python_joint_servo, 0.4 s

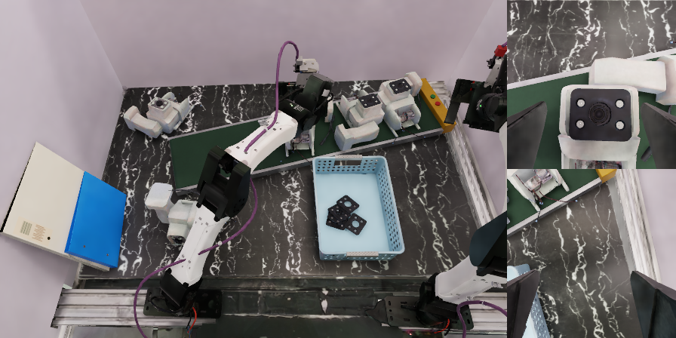R joints -13 91 96 -51 -1 1, 399 -395 262, 68 -16 -72, -23 -97 0, 89. L joints -37 135 124 -25 -36 -20, 548 8 151, 87 9 -48, 8 -100 -4, 89. Camera -182 65 968, 52 7 -85, 5 -100 -5
right.servo_j([-0.229, 1.588, 1.677, -0.893, -0.011, 0.012])
right.gripper.move(0.089)
left.servo_j([-0.644, 2.365, 2.163, -0.445, -0.635, -0.357])
left.gripper.move(0.089)

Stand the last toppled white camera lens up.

left.servo_j([-0.658, 2.224, 2.251, -0.718, -0.625, -0.389])
left.gripper.move(0.090)
